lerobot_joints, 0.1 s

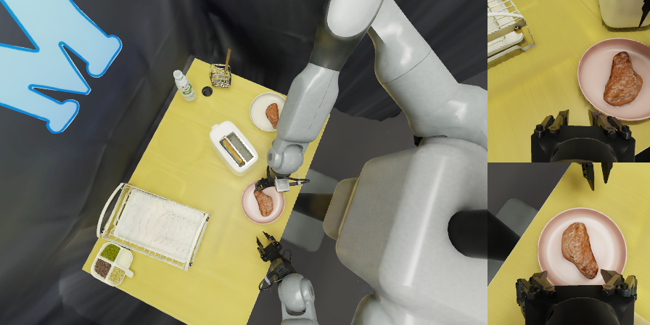R joints 44 71 -106 117 57 -26 -19, 263 36 118, -12 27 -95, 85 53 5, 89. L joints 86 -1 10 -136 -64 13 -34, 217 233 81, 46 -22 -86, -46 -89 -1, 35. Camera 364 87 953, 6 -14 -99, -91 -41 0
{"right_j1.pos": 44.0, "right_j2.pos": 70.8, "right_j3.pos": -106.3, "right_j4.pos": 117.4, "right_j5.pos": 57.3, "right_j6.pos": -25.9, "right_j7.pos": -19.0, "right_grip.pos": 100, "left_j1.pos": 86.4, "left_j2.pos": -0.9, "left_j3.pos": 10.3, "left_j4.pos": -135.9, "left_j5.pos": -64.5, "left_j6.pos": 13.2, "left_j7.pos": -33.6, "left_grip.pos": 39}

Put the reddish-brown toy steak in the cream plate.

{"right_j1.pos": 43.0, "right_j2.pos": 74.3, "right_j3.pos": -106.4, "right_j4.pos": 114.8, "right_j5.pos": 58.0, "right_j6.pos": -25.3, "right_j7.pos": -19.7, "right_grip.pos": 100, "left_j1.pos": 86.4, "left_j2.pos": -0.9, "left_j3.pos": 10.3, "left_j4.pos": -135.9, "left_j5.pos": -64.5, "left_j6.pos": 13.2, "left_j7.pos": -33.6, "left_grip.pos": 40}
